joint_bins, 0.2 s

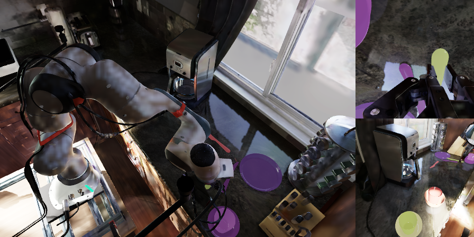R joints -26 13 -16 -129 34 149 -80, 442 -370 54, 27 5 -96, -17 99 0, 19. Camera 107 -614 915, 37 54 -76, 82 -57 0

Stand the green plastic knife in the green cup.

129 128 127 128 128 128 128 0
